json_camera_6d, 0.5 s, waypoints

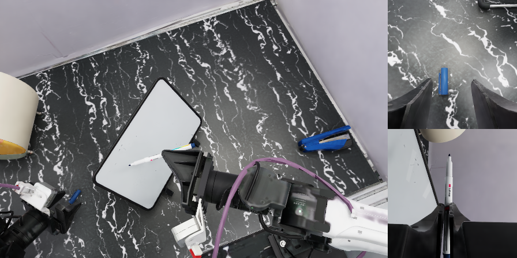R -49 59 534, -96 -15 22, -11 -54 -84, 9. L -324 183 723, 43 -53 73, 88 44 -19, 49. Camera 797, -1 -35 -94
{"right": {"position": [-0.049, 0.059, 0.534], "rotation": [-0.243, 0.829, -0.504, -0.105, -0.539, -0.836], "gripper": 0.009}, "left": {"position": [-0.324, 0.183, 0.723], "rotation": [0.221, -0.720, -0.658, 0.876, 0.443, -0.191], "gripper": 0.049}}

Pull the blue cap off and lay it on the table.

{"right": {"position": [-0.049, 0.059, 0.534], "rotation": [-0.243, 0.829, -0.504, -0.105, -0.539, -0.836], "gripper": 0.000}, "left": {"position": [-0.322, 0.182, 0.721], "rotation": [0.221, -0.721, -0.657, 0.876, 0.443, -0.192], "gripper": 0.049}}
